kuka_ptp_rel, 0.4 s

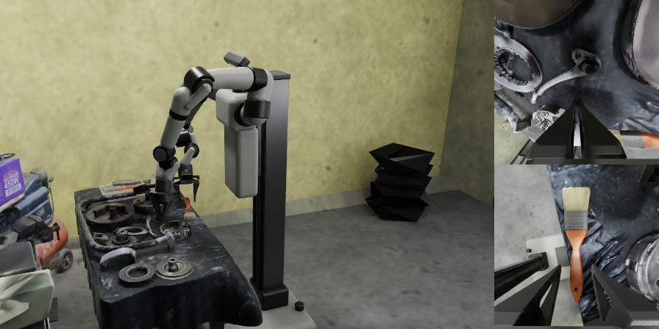R joints -25 37 -71 -140 34 77 7, 267 57 21, 7 41 -91, 98 -18 -1, 50. L joints -102 12 -134 -91 126 24 20, 392 171 23, 18 23 -96, -59 -75 -29, 4. Torso joints 537. Base. Camera 685 1802 816, -33 -88 -34, -93 35 0

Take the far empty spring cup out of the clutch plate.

R: PTP_REL {A1 0.50, A2 0.00, A3 0.68, A4 -0.57, A5 -1.04, A6 0.75, A7 -0.72}
R: GRIP(50.1)
L: PTP_REL {A1 0.50, A2 0.00, A3 0.00, A4 0.14, A5 0.00, A6 0.00, A7 0.02}
L: GRIP(0.0)
